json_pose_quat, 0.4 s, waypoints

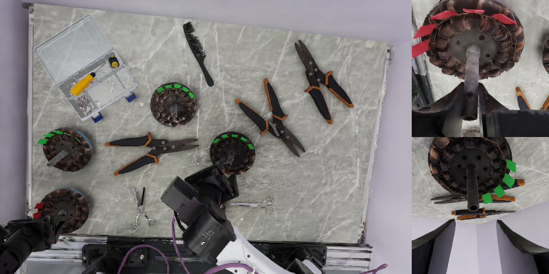R 323 -16 154, 24 -22 -94, 81 59 7, 50. L 160 431 118, -2 14 -99, 100 5 -1, 15. Camera 477 96 804, -10 -8 -99, 5 -100 8
{"right": {"position": [0.323, -0.016, 0.154], "rotation": [0.161, 0.453, 0.876, -0.044], "gripper": 0.050}, "left": {"position": [0.160, 0.431, 0.118], "rotation": [0.055, -0.687, -0.723, -0.044], "gripper": 0.015}}

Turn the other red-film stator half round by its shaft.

{"right": {"gripper": 0.051}, "left": {"position": [0.160, 0.459, 0.115], "rotation": [0.017, -0.311, -0.950, -0.001], "gripper": 0.000}}
